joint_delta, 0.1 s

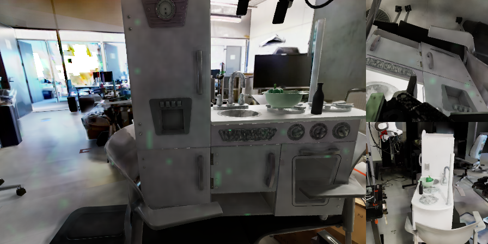R joints 7 -12 8 -127 4 126 7, 515 149 241, 20 9 -98, -11 99 7, 88. Camera 216 402 145, 92 -30 -24, -31 -95 -4

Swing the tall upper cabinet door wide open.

R496541519494437624570500
